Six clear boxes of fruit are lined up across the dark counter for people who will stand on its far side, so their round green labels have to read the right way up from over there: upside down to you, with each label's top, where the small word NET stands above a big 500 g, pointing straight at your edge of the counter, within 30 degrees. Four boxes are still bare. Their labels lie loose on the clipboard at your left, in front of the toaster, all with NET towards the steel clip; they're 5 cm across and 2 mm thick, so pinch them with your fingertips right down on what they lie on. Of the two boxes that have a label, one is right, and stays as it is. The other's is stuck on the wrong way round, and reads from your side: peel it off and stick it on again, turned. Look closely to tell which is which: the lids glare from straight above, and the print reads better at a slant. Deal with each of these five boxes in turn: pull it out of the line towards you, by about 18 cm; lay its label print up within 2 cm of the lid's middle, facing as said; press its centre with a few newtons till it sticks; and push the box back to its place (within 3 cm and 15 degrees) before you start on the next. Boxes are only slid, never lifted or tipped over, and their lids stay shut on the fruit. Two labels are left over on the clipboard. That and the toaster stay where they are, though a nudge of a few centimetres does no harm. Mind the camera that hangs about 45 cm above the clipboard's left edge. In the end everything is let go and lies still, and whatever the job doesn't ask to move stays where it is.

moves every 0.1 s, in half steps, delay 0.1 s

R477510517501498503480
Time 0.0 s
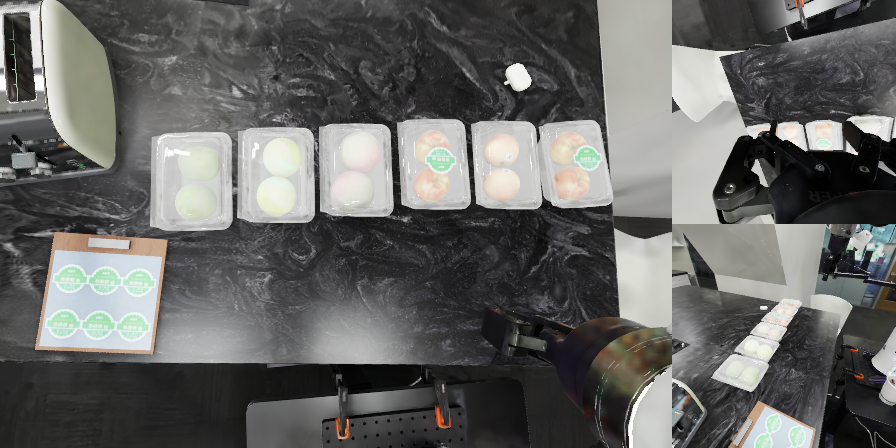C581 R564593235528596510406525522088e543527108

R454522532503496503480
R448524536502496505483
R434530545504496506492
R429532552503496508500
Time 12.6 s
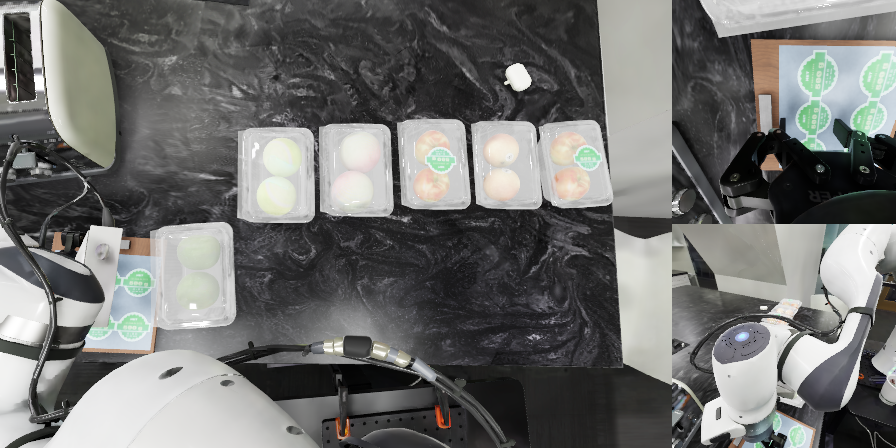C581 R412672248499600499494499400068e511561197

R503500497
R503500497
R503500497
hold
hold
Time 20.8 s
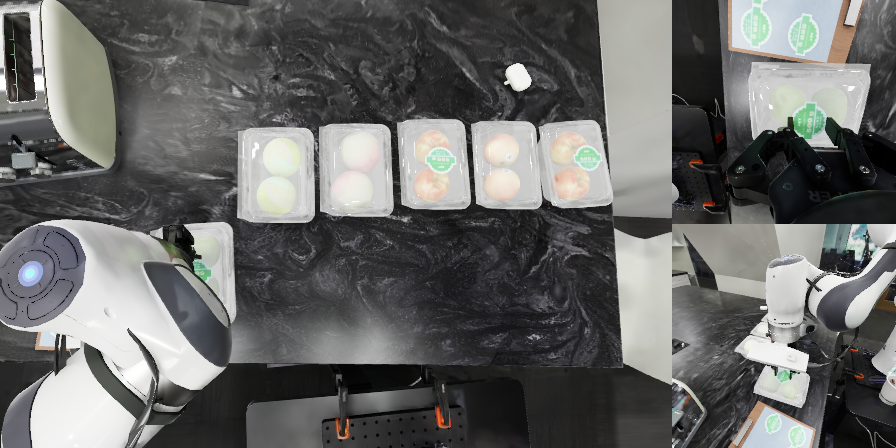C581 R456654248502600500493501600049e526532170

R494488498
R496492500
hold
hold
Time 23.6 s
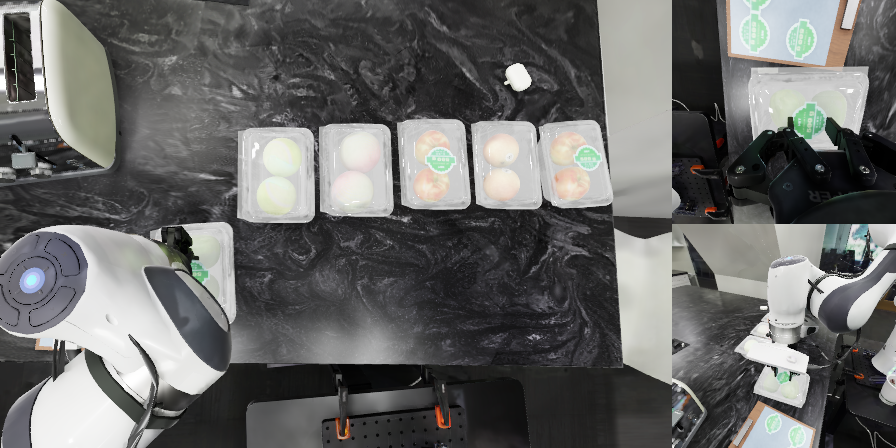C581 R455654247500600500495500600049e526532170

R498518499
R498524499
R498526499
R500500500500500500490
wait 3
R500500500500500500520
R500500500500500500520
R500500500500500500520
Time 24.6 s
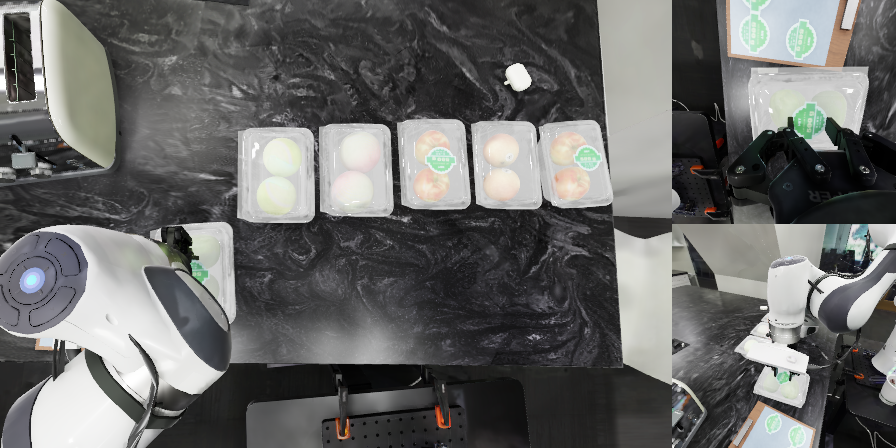C581 R455654247500600500495500600052e526532170

R500500500500500500513
hold
hold
hold
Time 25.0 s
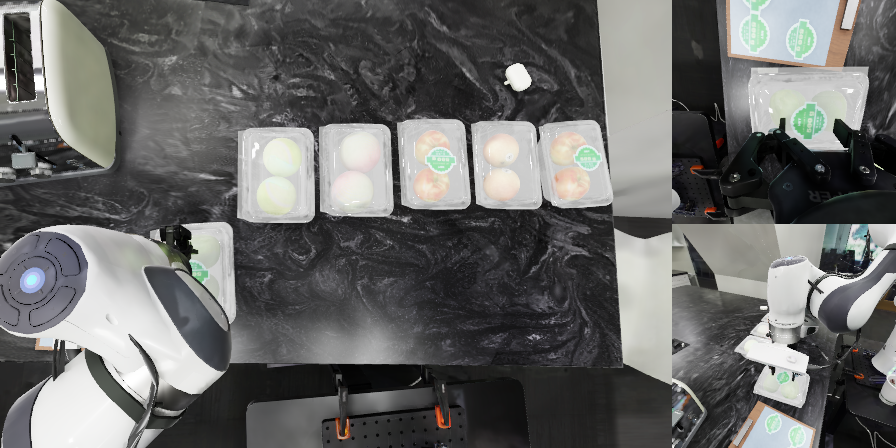C581 R455654247500600500495500600068e526532170

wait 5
R503484497498494499500
R505466493498488499500
R511466487495472496500
R519470479491460495500
R525478473489452494500
R528482470489450494500
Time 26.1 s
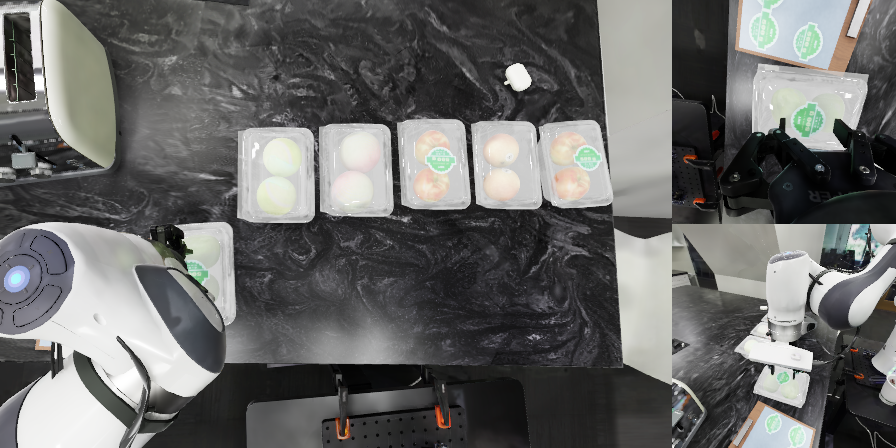C581 R455652247501600499482501598068e526531170

R531484469488448493500
R531484469488448493500
R531486469487448495500
R531486469487448495500
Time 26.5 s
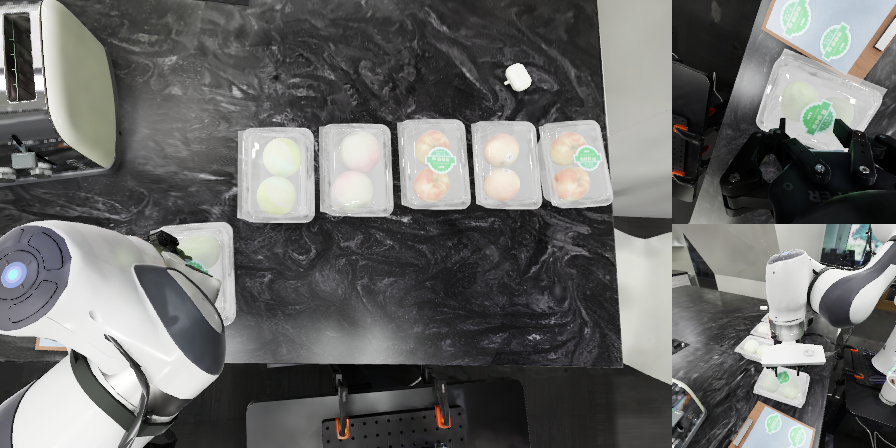C581 R457652244504600495457506590068e527531170

R527496474491460496500
R524504477493474497500
R522508481495484496500
R522512483495490496500
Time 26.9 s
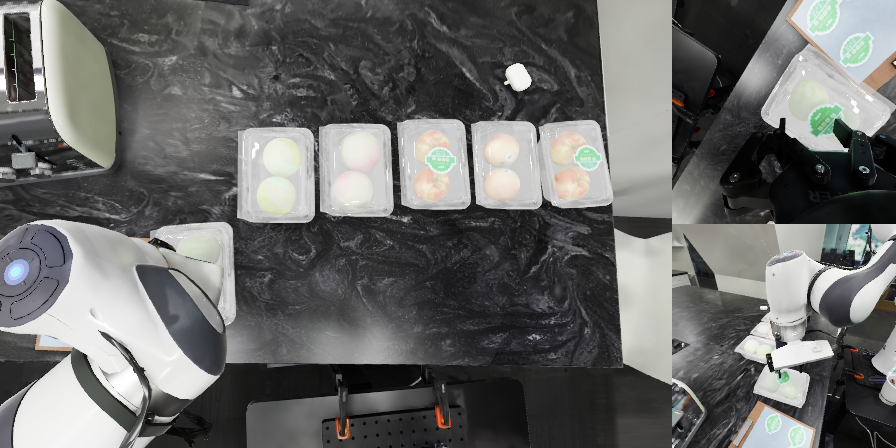C581 R459653242506600493442509581068e527531170

R518514486497494497500
R515518489
R514520490
R514520492
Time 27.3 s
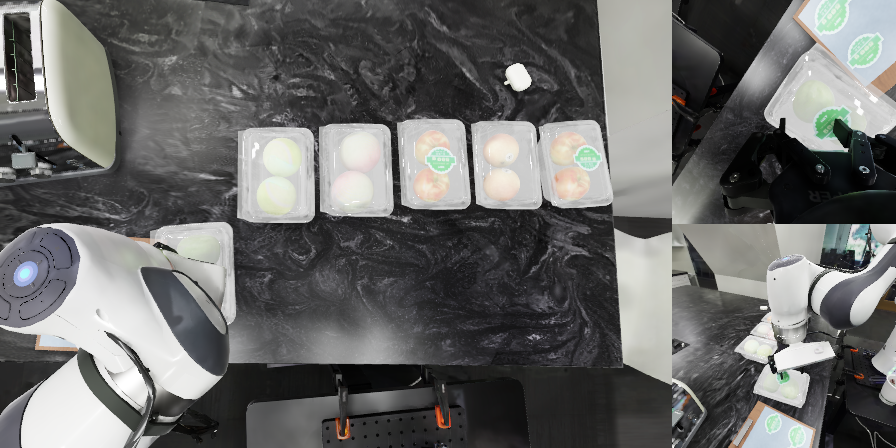C581 R460654241506599492440510579068e527531170

R514520492
R514520492
R514520492
R514520492
R514520492
R514520492
R514520492
R514520492
R514520492
R514520492
R507492494
R501462496
R501464475496480500500
R505468453495464502500
R508474433493452506500
R512478417493448508500
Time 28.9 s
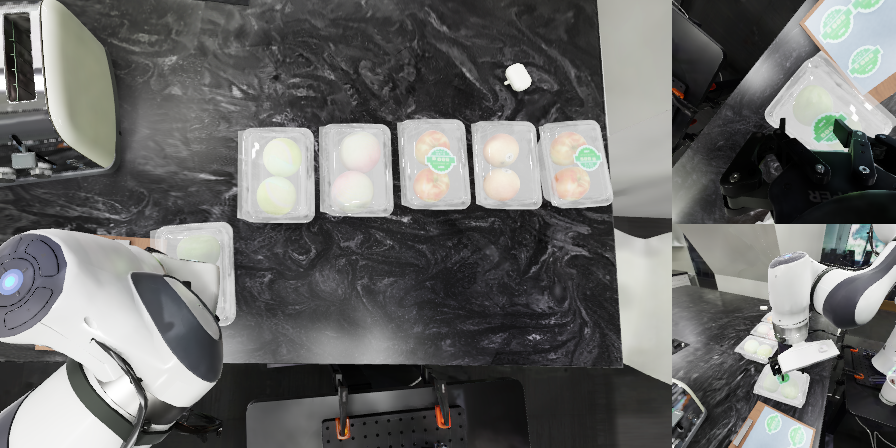C581 R458653239506599492431510572068e527530169

R514482413493446508500
R513482415495446509500
R512484417496446511500
R512486419498446512500
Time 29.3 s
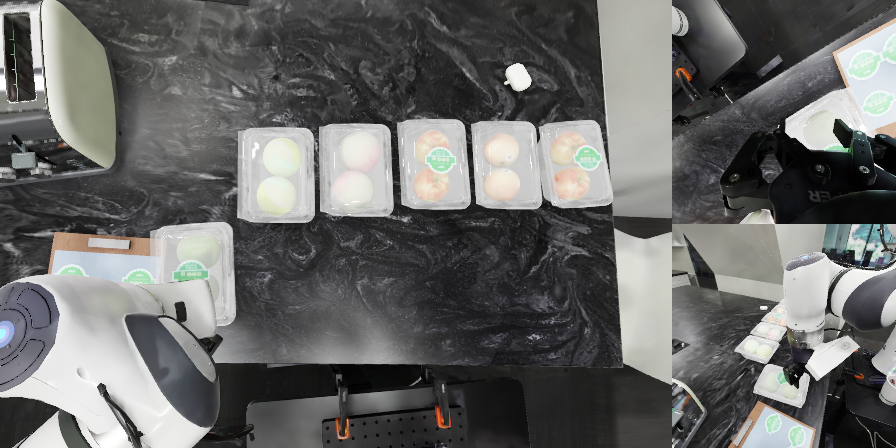C581 R457652227505599488414510550068e529528163

R512500430498446512500
R513514438499446513500
R514534463499446513500
R514548480498446512500
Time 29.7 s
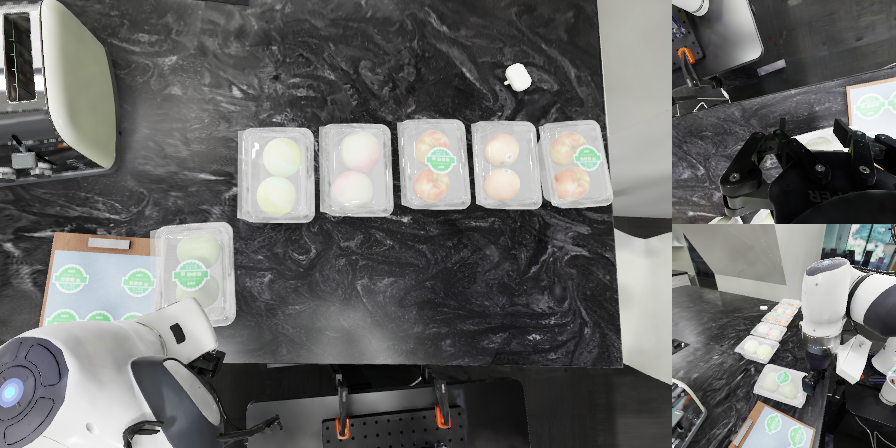C581 R457655218503599487403506523068e530526159

R512552509498450512500
R503556531496454511500
R498540561497470507500
R494524583498482506500
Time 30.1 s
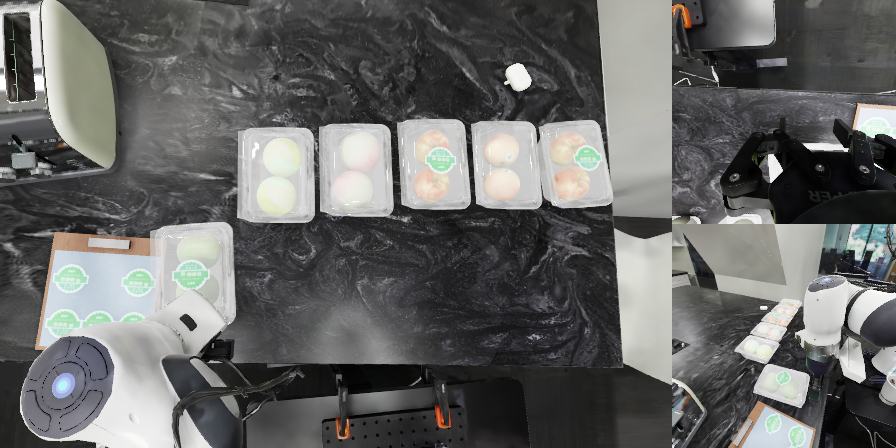C581 R459662218501599487400501499068e529528162

R490508601499490502500
R488500611
R490498612
R493498613
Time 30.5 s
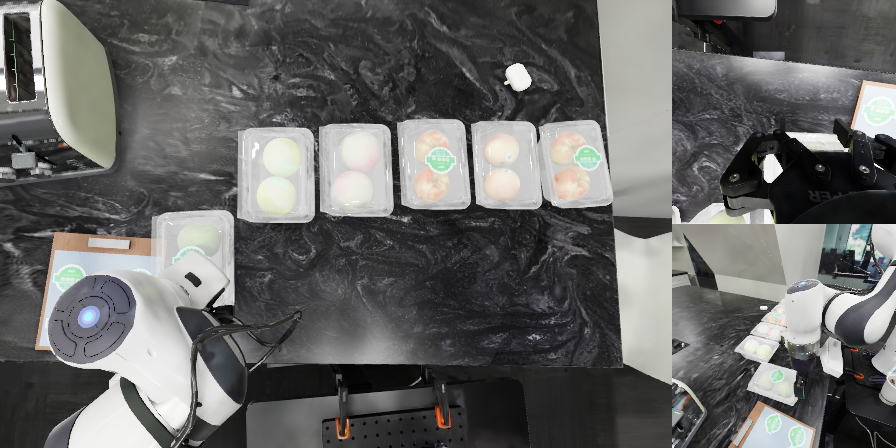C581 R457665231498599487400497494068e527532171

R494498611
R496498612
R498498585
R497498587500498496500
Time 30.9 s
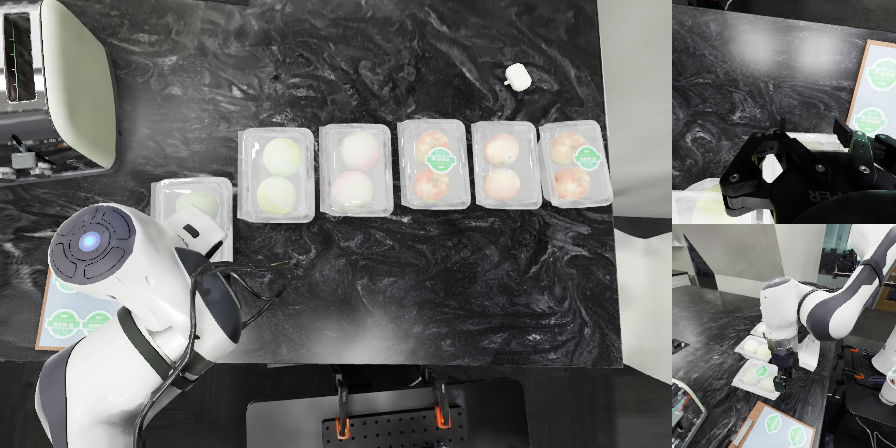C581 R456665245498599487400497494068e525537179

R496498590
R496496601
R497496608500498494500
R500496584498498493500
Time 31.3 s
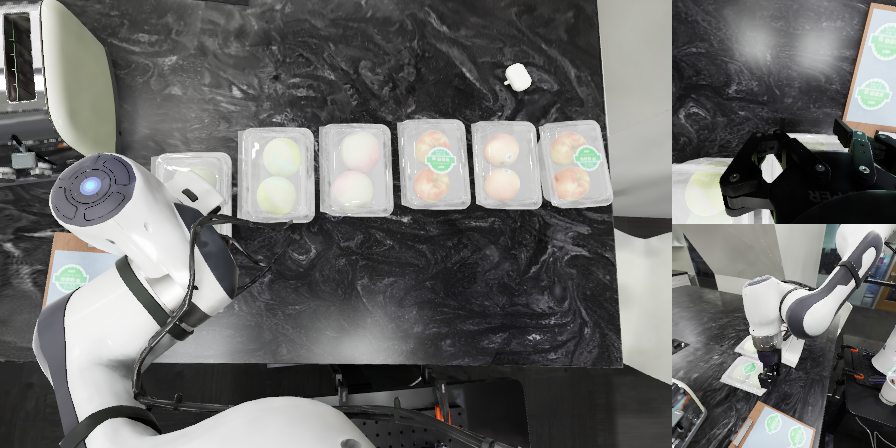C581 R455665257497599487400497494068e524542186

R503498555498498495500
R502464522500496496500
R504428500500496494500
R516390508508498495500
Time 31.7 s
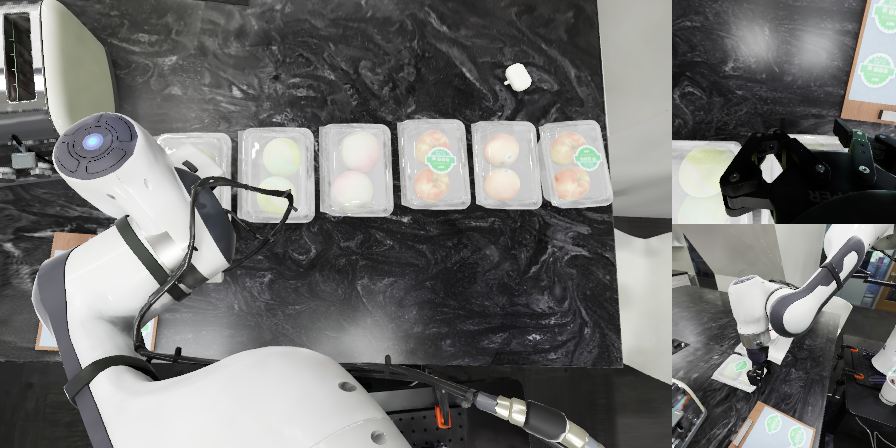C581 R454665264497599486400496495068e523546190

R524364520517498494500
R544386542521500495500
R560422557520500493500
R573460566518500492500
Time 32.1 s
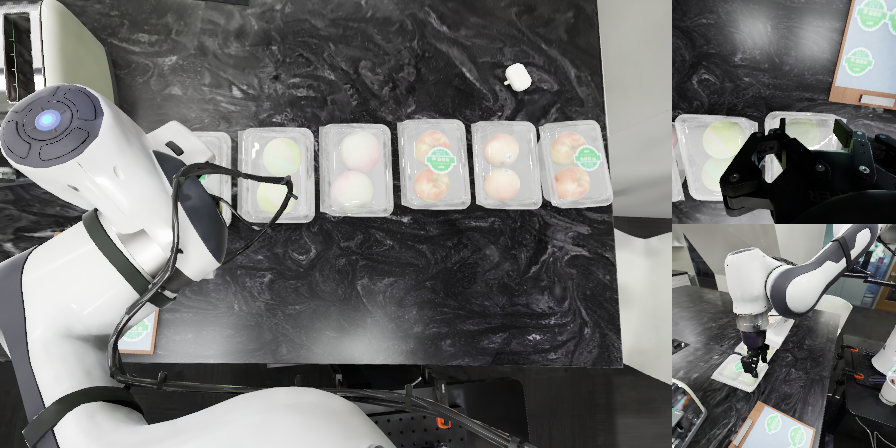C581 R454651269496600494400496494068e525541186

R575486573517500494500
R568496579519498494500
R562498584520498497500
R558500584520498497500
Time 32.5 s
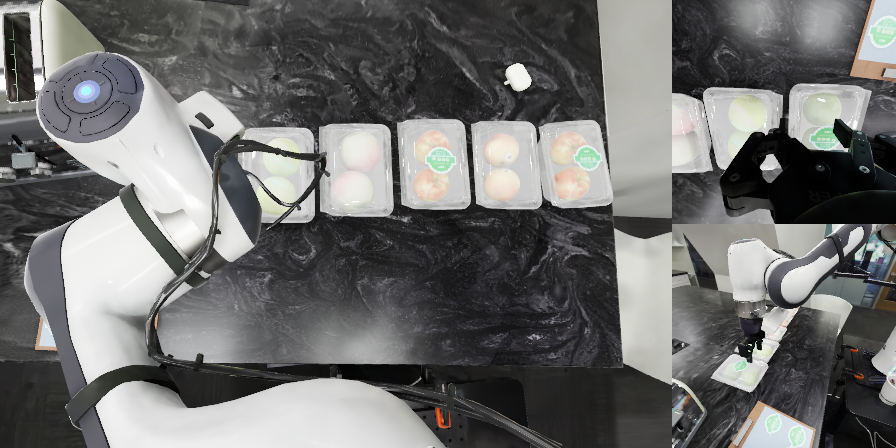C581 R464648280498600502400498496068e527540186

R555500585520498497500
R555500587520498497500
R554498589520498497500
R553496593520498497500
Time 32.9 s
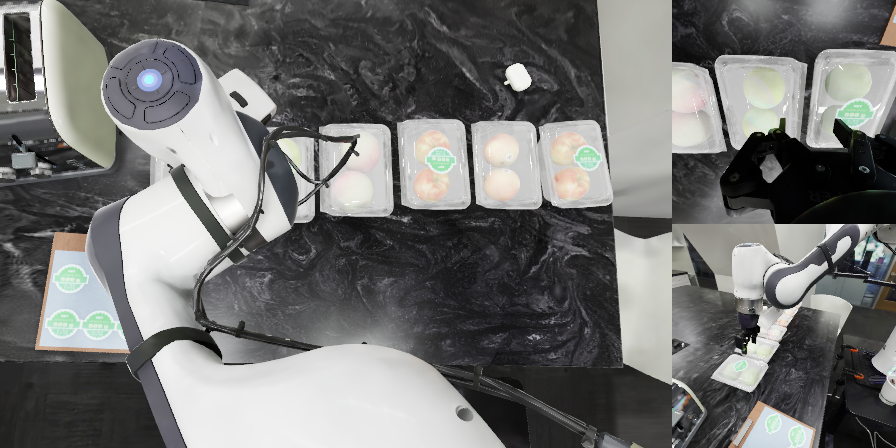C581 R472649292497599511400498496068e529542188

R552496595520498497500
R551496596520498497500
R549496591519498496500
R543496585517498496500
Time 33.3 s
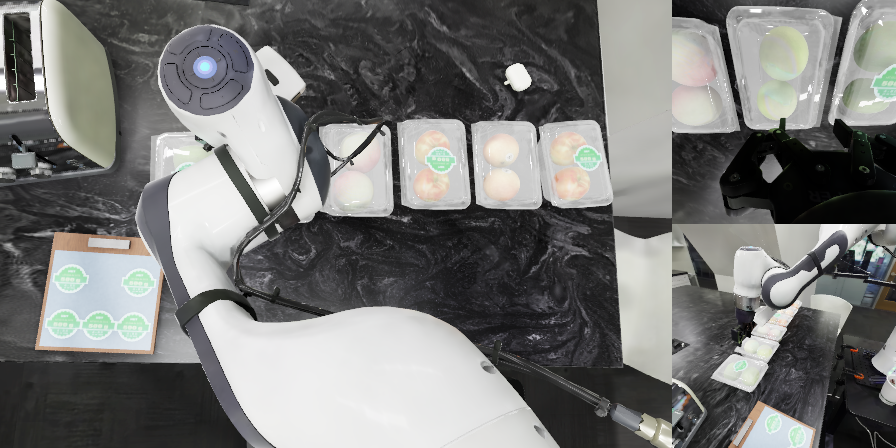C581 R481650304497598520400497497068e531544191

R534494573517498496500
R528492562515498495500
R522492553514496497500
R519490546512496496500
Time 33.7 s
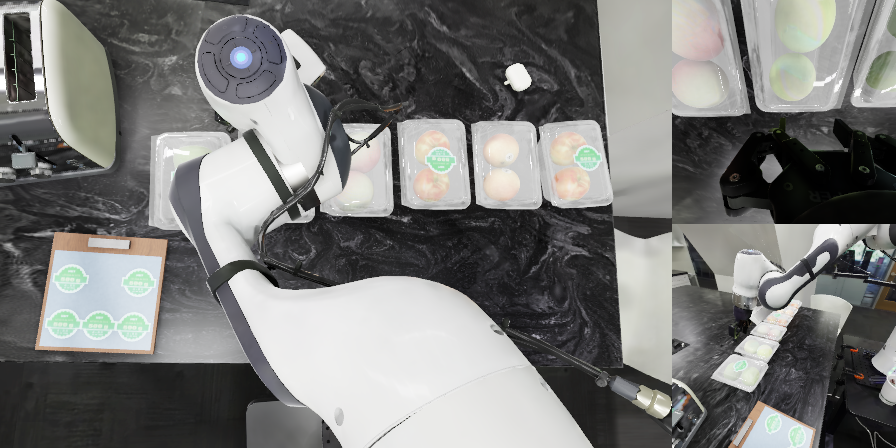C581 R486651313497596526400498497068e532547195

R517490539510496495500
R517490534510498495500
R513488533510498495500
R514488531510498495500
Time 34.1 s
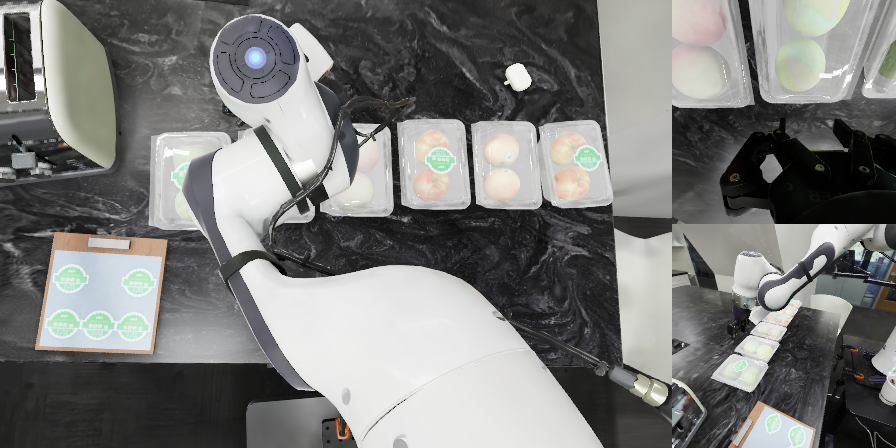C581 R488652317497595530400497497068e532548196

R514488531508498495500
R513488528508498497500
R510488523506498496500
R507488520506498496500
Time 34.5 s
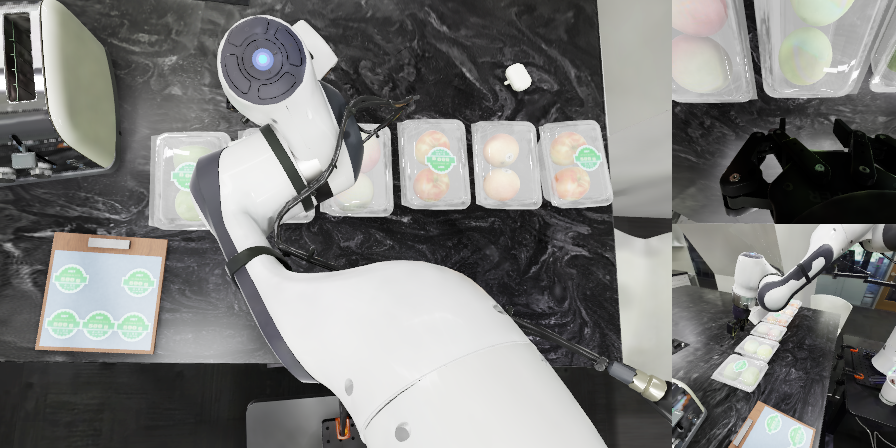C581 R489652320497595532400498497068e532549197

R504488517504498495500
R505488515504498495500
R505488515504498495500
R503488514504498495500
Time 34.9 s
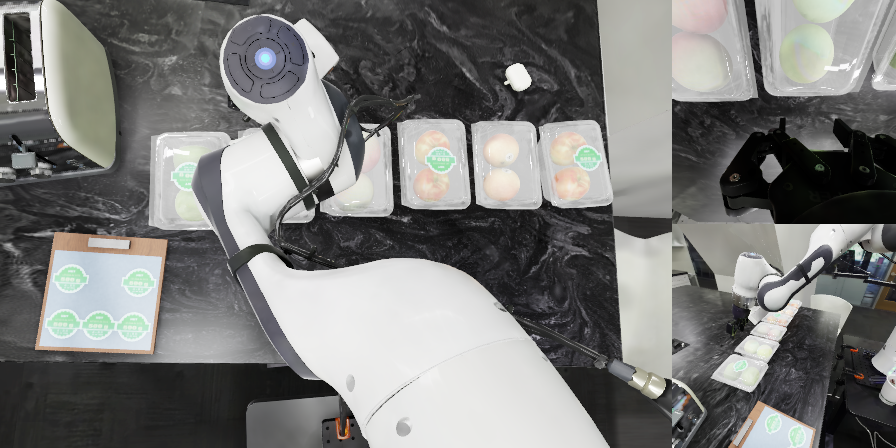C581 R490652320497594533400498497068e533549197

R502490511
R502494507
hold
hold
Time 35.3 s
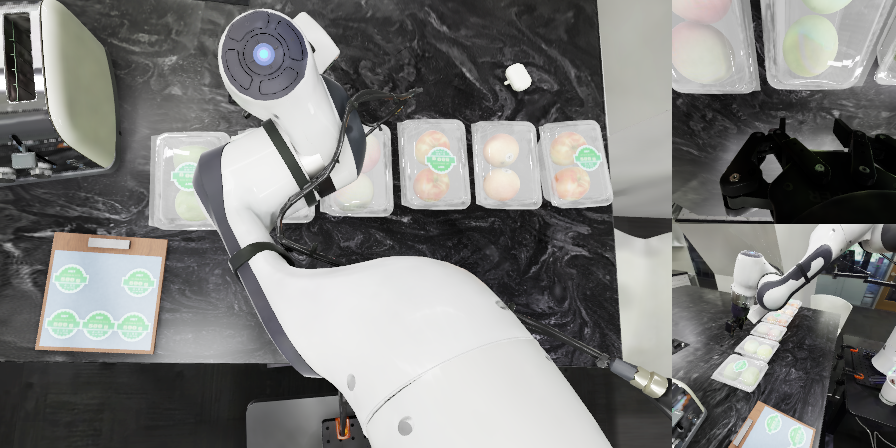C581 R490650322498594534400499496068e532549197

hold
hold
hold
hold
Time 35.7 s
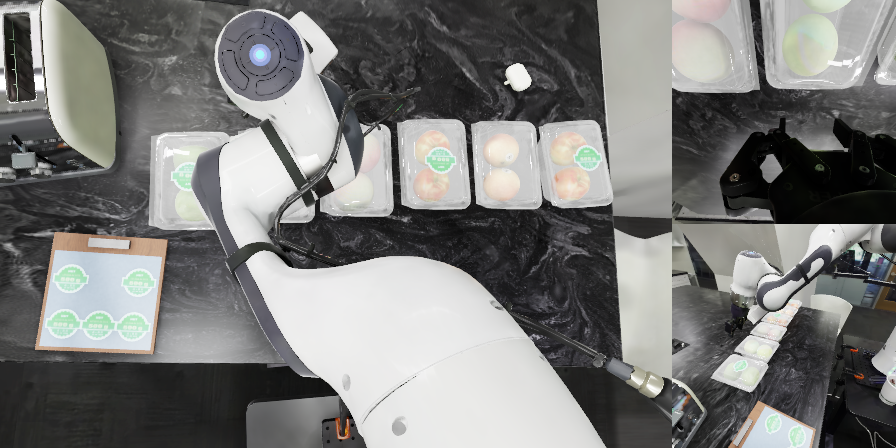C581 R490650322498594535400500496068e532550197

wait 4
R502528501
R501558503500498500500
R502584494
R498596489
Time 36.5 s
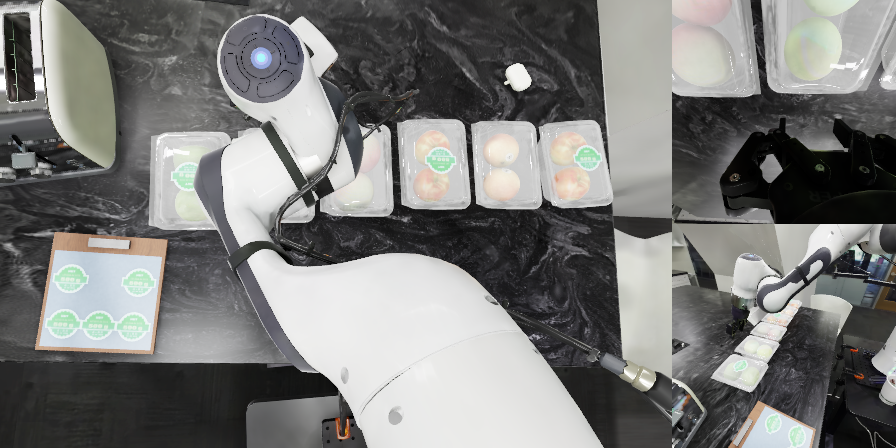C581 R491654322499594533400500496068e532551198

R496572460
R494542431
R495512411
R500492393
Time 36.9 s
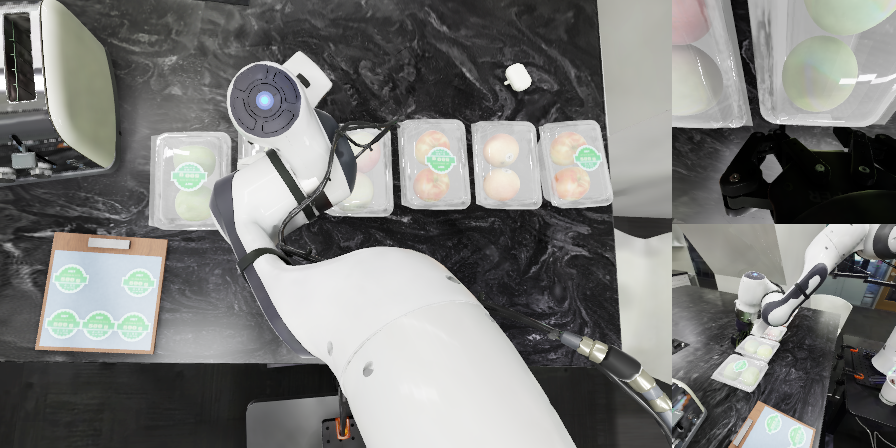C581 R490666318499594533400501495068e530553200

R505486375
R508486366
R510488361
R510490361
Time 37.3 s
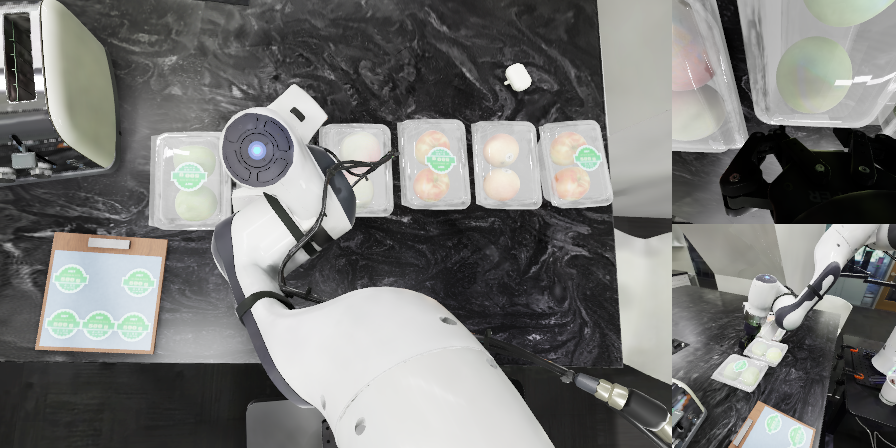C581 R489666306499594534400501495068e530547193

R510490361
R510490361
R509490362
R510492384
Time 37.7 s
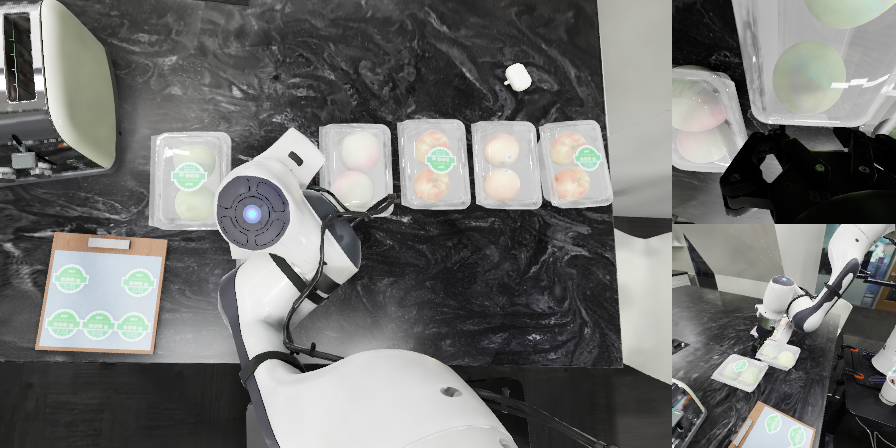C581 R488666291499594534400501495068e530539185

R510492395
R509492403
R510492423
R508494441
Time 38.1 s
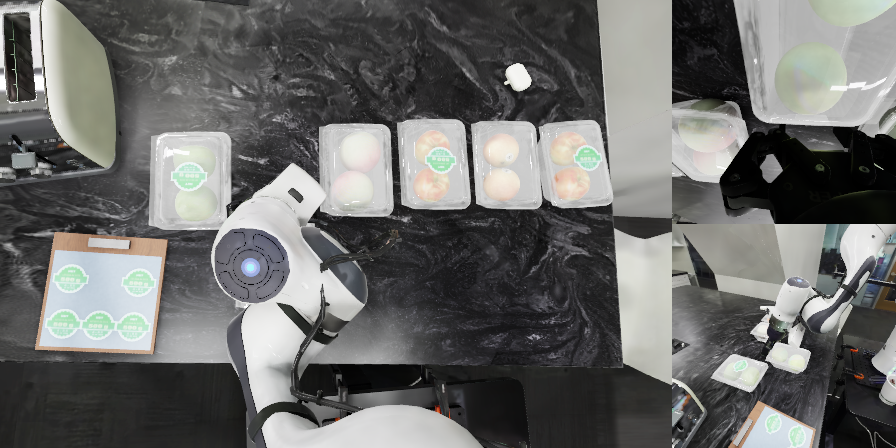C581 R489666280500594534400502495068e531535179

R505464464
R504438478
R500412478496484499500
R497398473490468492500
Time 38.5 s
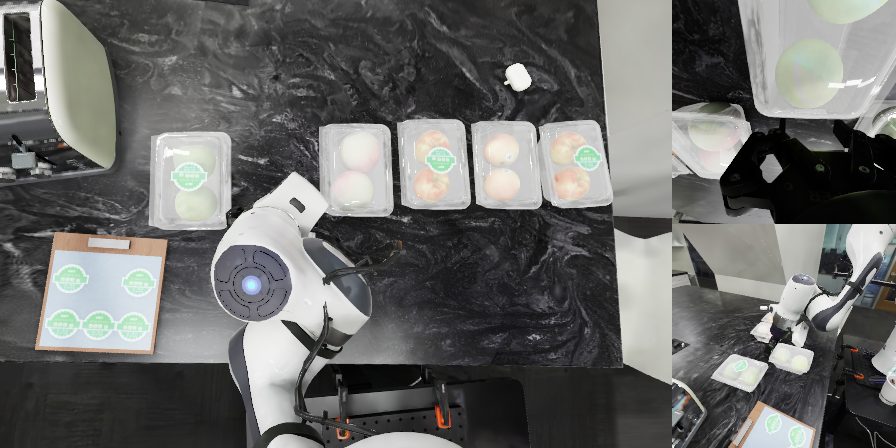C581 R489662278499594535400501495068e532532175

R476406463487456489500
R457424456486450486500
R435456445485448488500
R423480443485446488500
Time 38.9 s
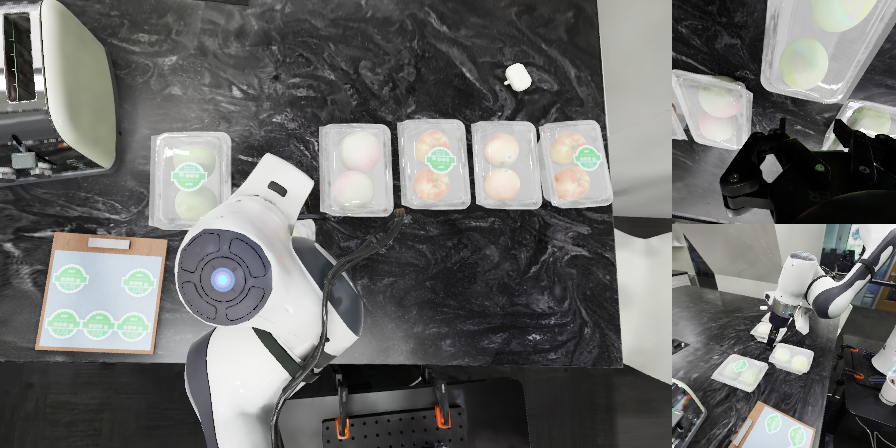C581 R485649275500595530404508475068e534529168

R419494443485450490500
R417500447486454491500
R423502456488460493500
R418506456487462495500
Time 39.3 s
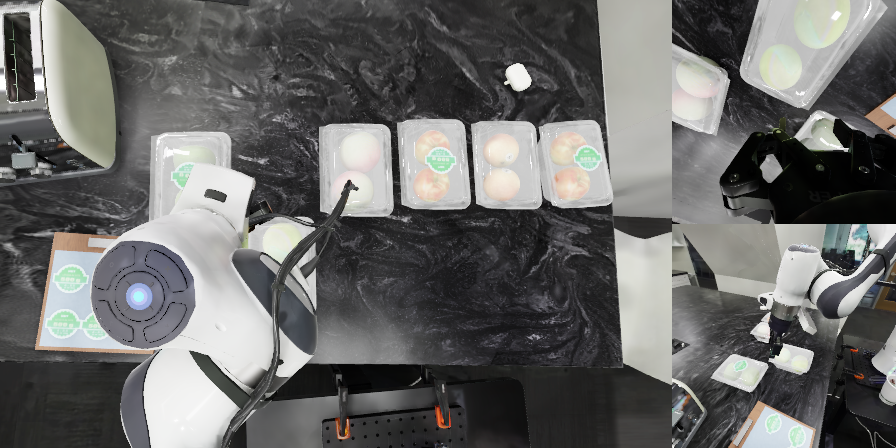C581 R473647267500597524413512451068e533528167

R414508457487464495500
R410508455487464495500
R404508453486464497500
R403506452486462497500
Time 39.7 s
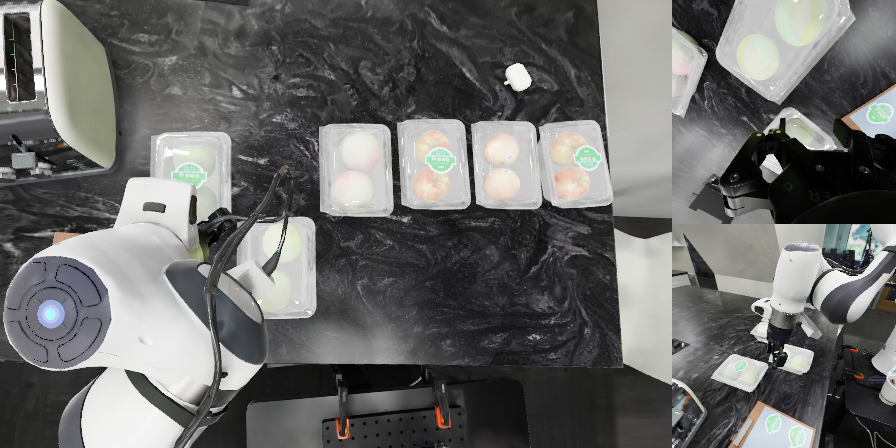C581 R461647261500598520424514436068e530530168

R404506455486462497500
R404508455486460497500
R404512455485458499500
R415514459485462499500
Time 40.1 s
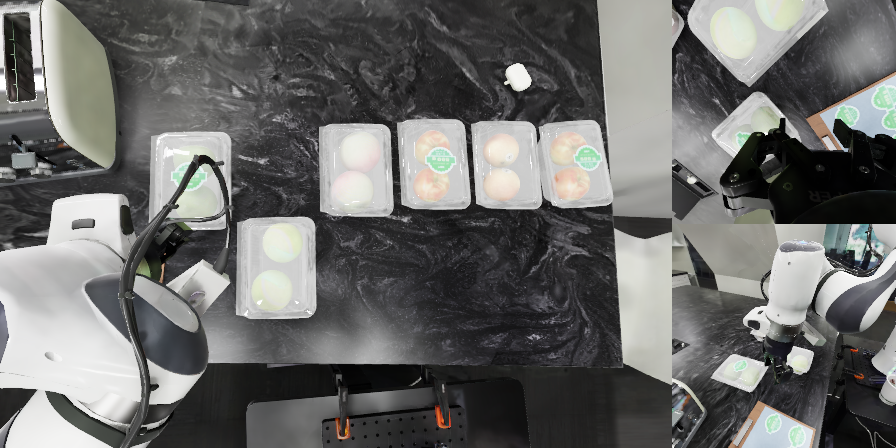C581 R448647255501599516438513422068e525532171

R418526462484458498500
R420538463484454498500
R424556465481448499500
R429572467481446499500
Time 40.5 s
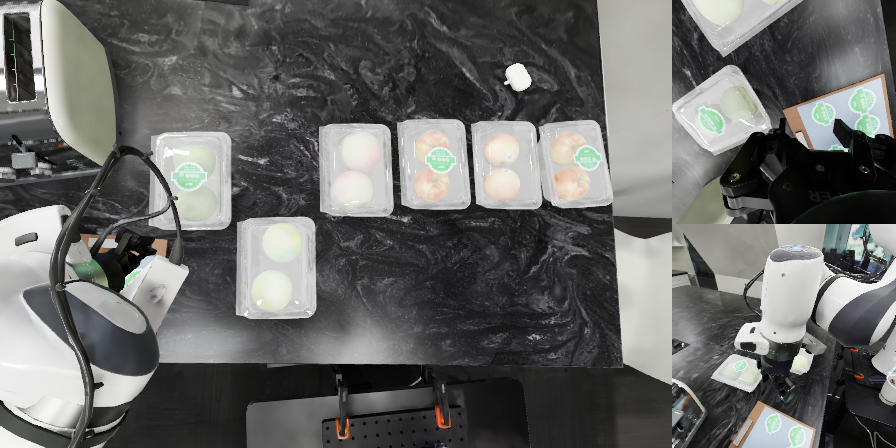C581 R437650250501599511457510410068e521536175

R443580476483448500500
R455576483485454501500
R466566489487460501500
R474542495490472503500
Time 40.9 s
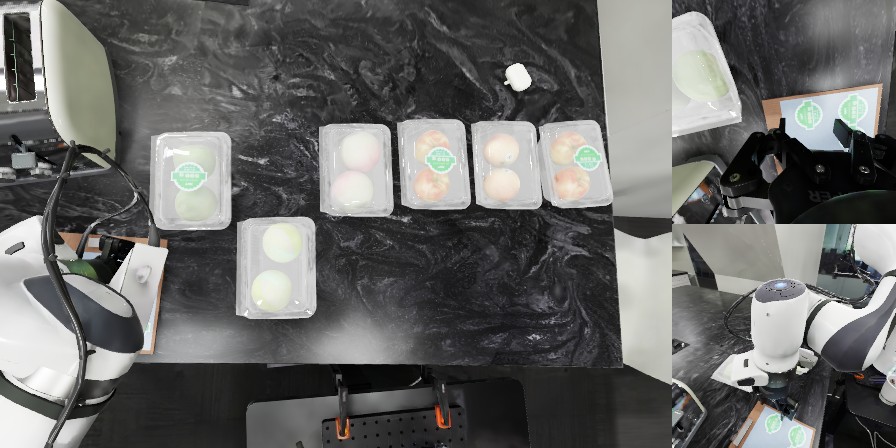C581 R430662246501600503479503402068e516542181

R481532499495480502500
R485524499497484503500
R488522498497488503500
R488520498499490504500
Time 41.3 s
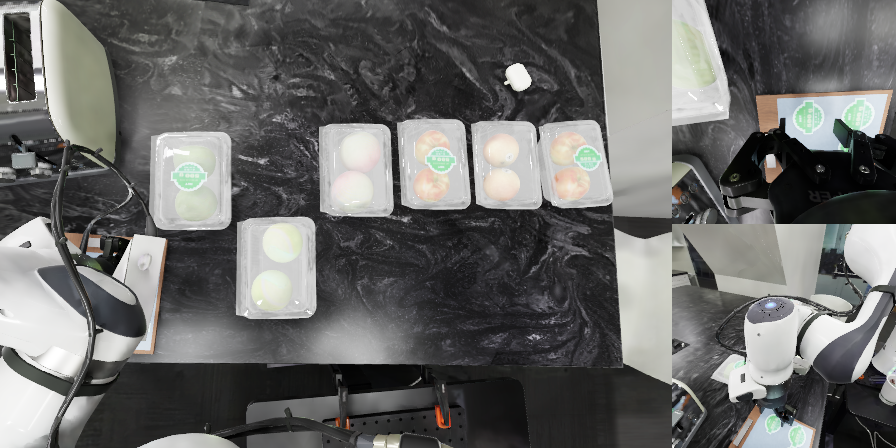C581 R429668246501600500488500401068e514546185

R488520498499490504500
R486520497499492504500
R485520499498492506500
R484520498500492506500
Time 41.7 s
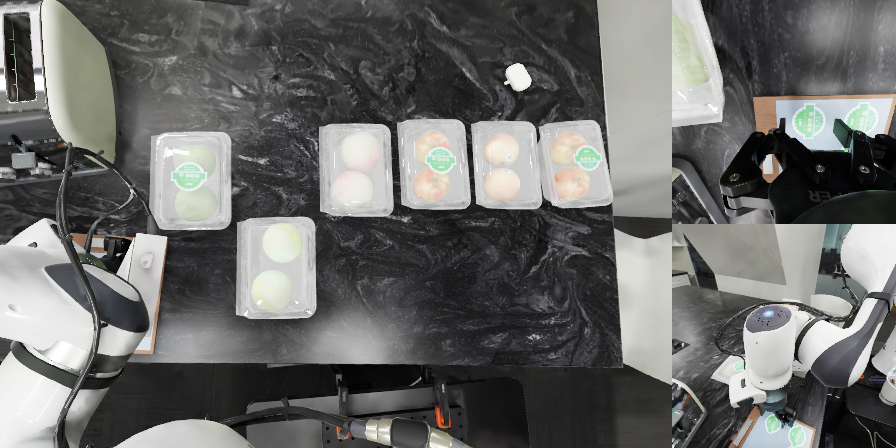C581 R429671245502600499491499400068e514548186

R485514499500492506500
R485508501500494506500
R485502501502494507500
R485498501502494507500
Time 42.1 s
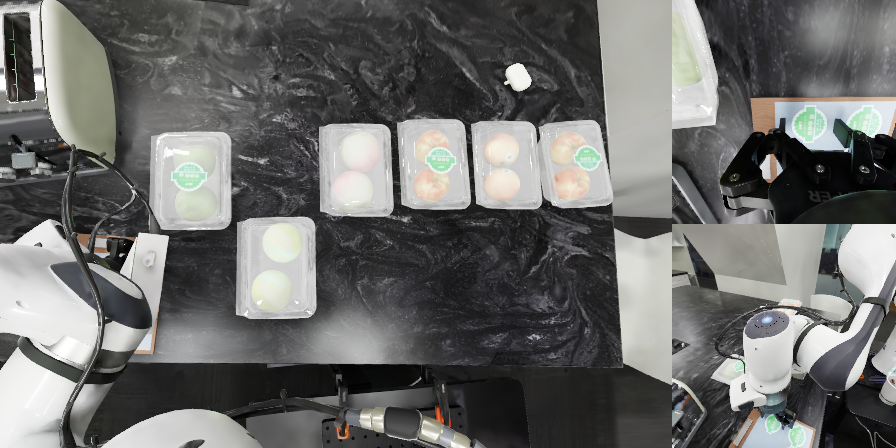C581 R429673245503600498492499400068e513549187

R485498501502496507500
R485498499502496507500
R490500498500496504500
R494502498
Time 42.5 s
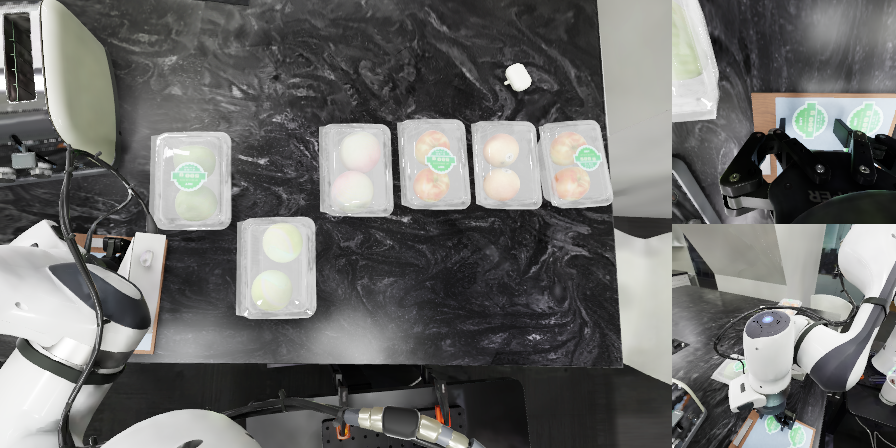C581 R427673245501600499493499400068e513549187

hold
hold
hold
hold
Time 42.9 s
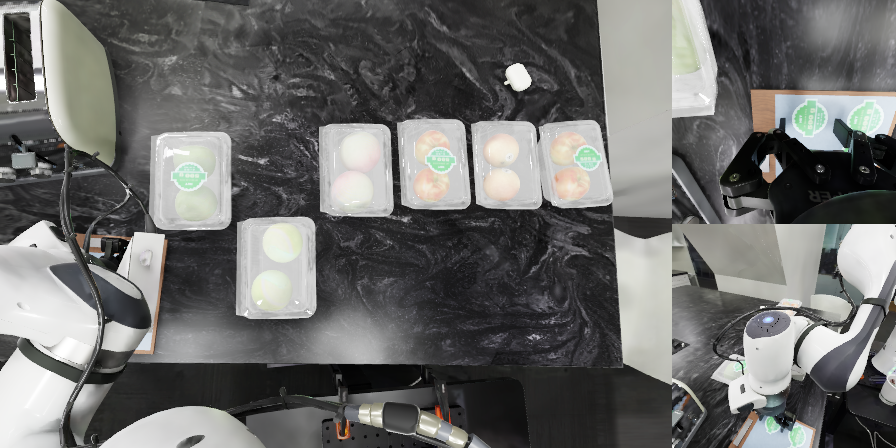C581 R427673245500600499494499400068e513549188

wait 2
R504502500
R506504502
R506510502
R506514502
R504514501
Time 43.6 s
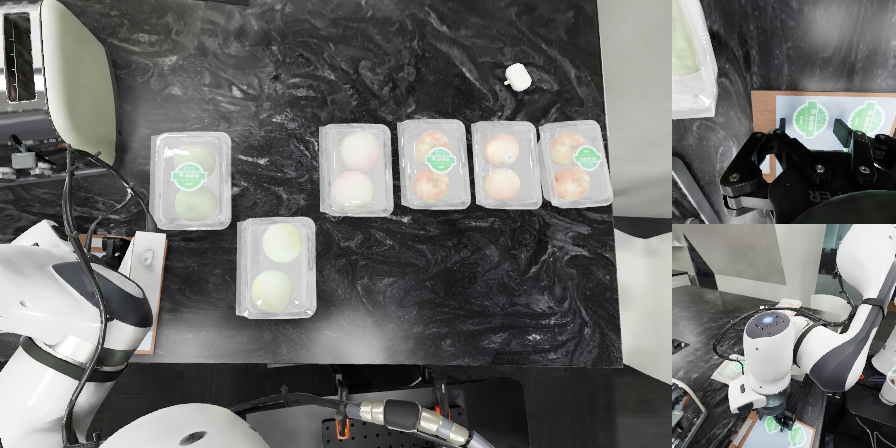C581 R427673246500600499494499400068e513549188

R504516501
R504518501
R504516501
R504520501
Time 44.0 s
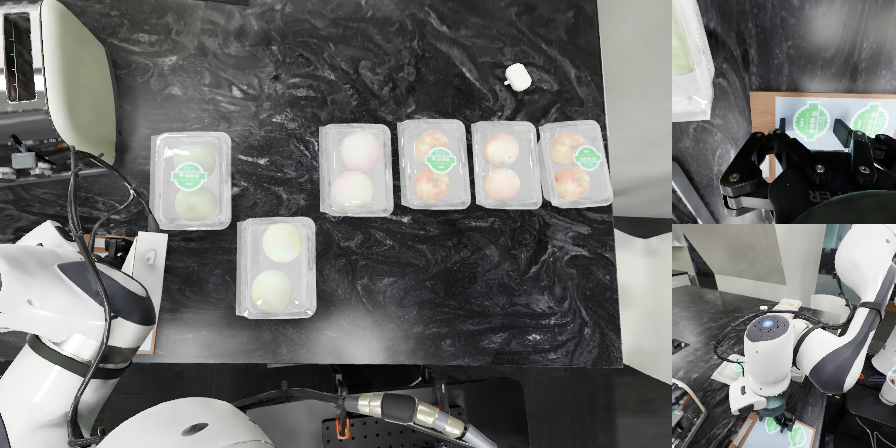C581 R427675246500600499495499400068e513550189

R504526500
R500500500
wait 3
R500502500500500500460
R500502500500500500460
R501504498500500500460
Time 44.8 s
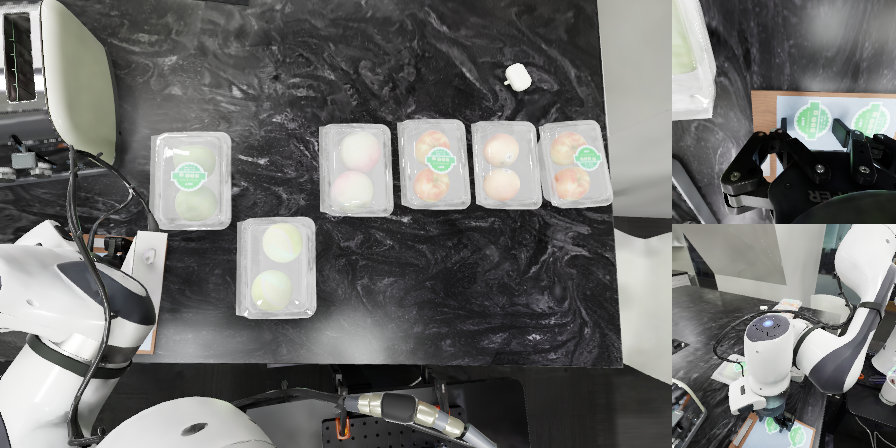C581 R426674246500600499495499400061e513550189

R503508497498500499460
R507510498498500499460
R507510498498500499460
R507510498498500499460
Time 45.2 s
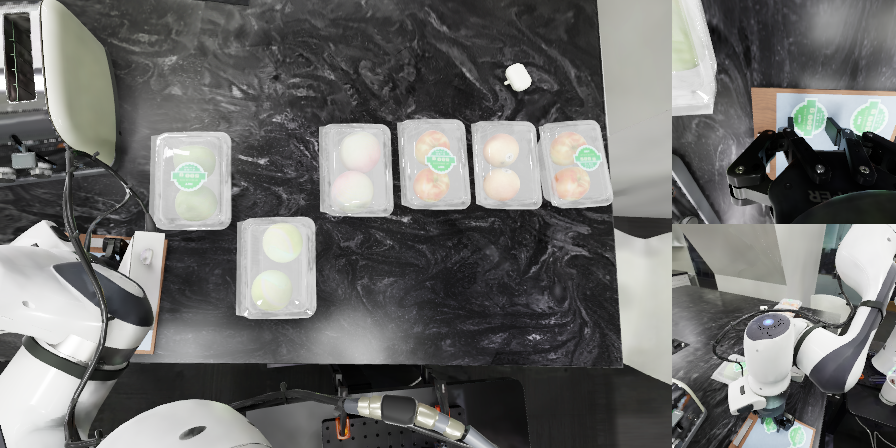C581 R426674246499600500495500400049e513550189

R507510498
R507510498
R507510498
R504482500498502499490
R500454500
R504440500498520499490
R509426499498536499490
R514418497499550497490
R517418496499556497490
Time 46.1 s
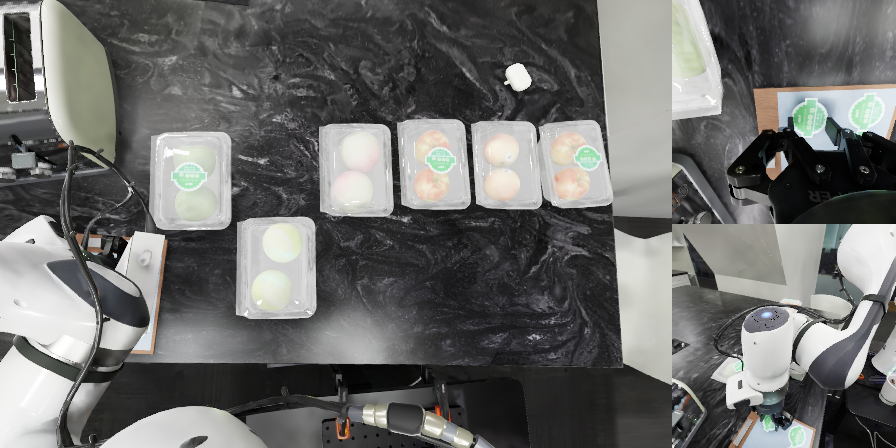C581 R426670247499600500486499401049e514548187

R520420493499558497490
R523424491499560497490
R526428488499560497490
R529430485499560497490
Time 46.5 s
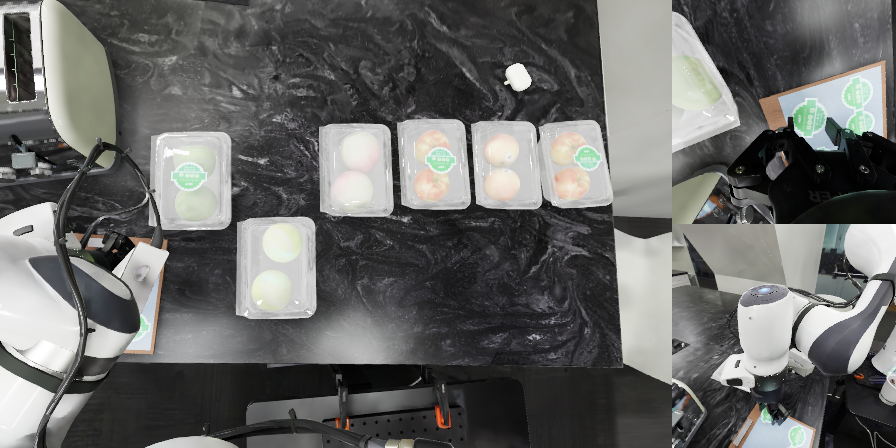C581 R427662248498600500459499409049e516545184

R536432484499560497490
R541434483499560497490
R547440484499560497490
R549444482499560497490
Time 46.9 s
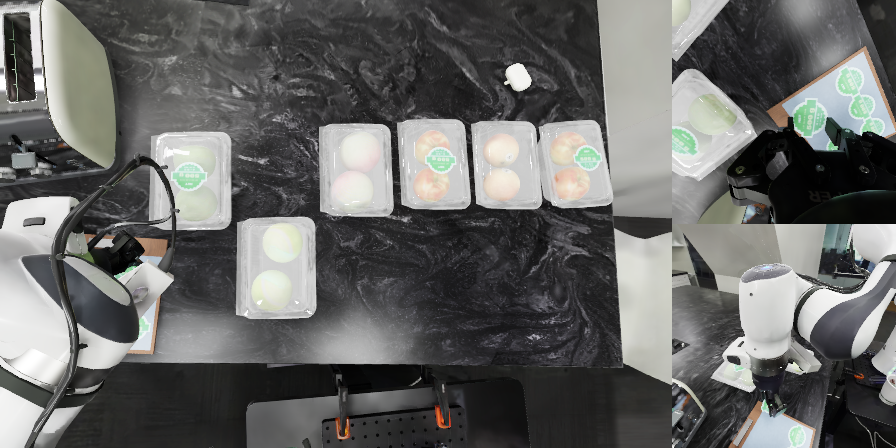C581 R431655249498600500435499424049e518541181

R555450480497560497490
R556454481497560497490
R559460480498560499490
R559464480498560499490
